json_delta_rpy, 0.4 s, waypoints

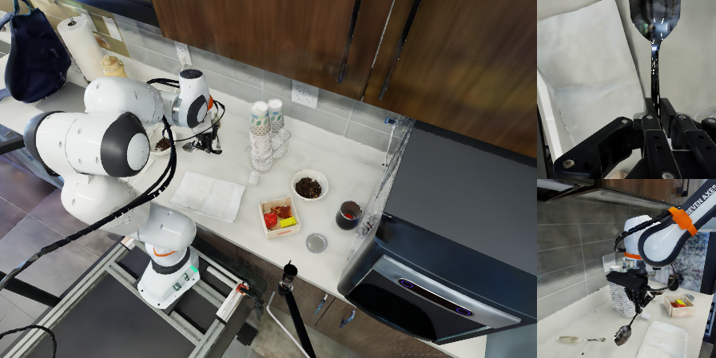R 379 146 185, -1 -1 -100, 100 3 -1, 12. Camera -139 -475 1106, 47 31 -82, 56 -83 0

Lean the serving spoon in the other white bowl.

{"arm": {"position": {"x": 47.5, "y": 163.6, "z": -38.4}, "rotation": {"roll": 0.5, "pitch": -0.8, "yaw": 24.6}, "grip": 0.00}}
